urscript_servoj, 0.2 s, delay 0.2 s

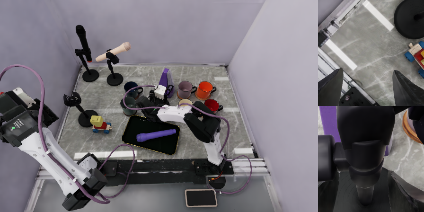R joints 53 119 75 -3 71 45, 392 -33 98, 89 -40 -22, -41 -91 0, 52. L joints 45 53 81 -74 1 0, 138 446 301, 50 49 -72, 71 -71 1, 52. Camera -124 7 858, 51 -3 -86, -2 -100 2
servoj([0.9275, 2.0791, 1.3009, -0.0557, 1.2467, 0.7871]) # right
rq_move(106) # right
servoj([0.7894, 0.9228, 1.4080, -1.2891, 0.0236, -0.0014]) # left
rq_move(106) # left

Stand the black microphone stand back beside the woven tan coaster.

servoj([0.9289, 2.0850, 1.2951, -0.0366, 1.2533, 0.7757]) # right
rq_move(255) # right
rq_move(107) # left
